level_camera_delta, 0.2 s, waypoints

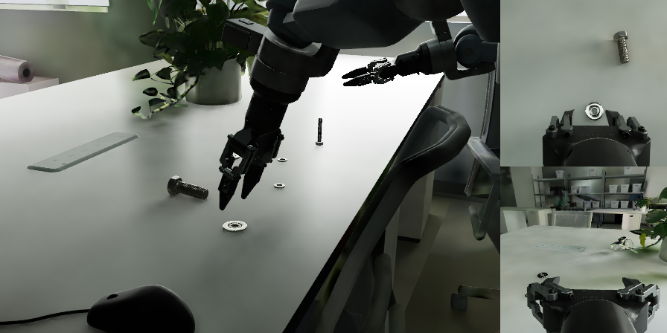R 206 217 1304, -95 29 12, 12 1 99, 103. L -22 302 793, -30 93 20, 55 0 83, 53. Camera 355, 0 31 95, 100 0 0

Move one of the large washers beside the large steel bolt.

L500507507497499496499
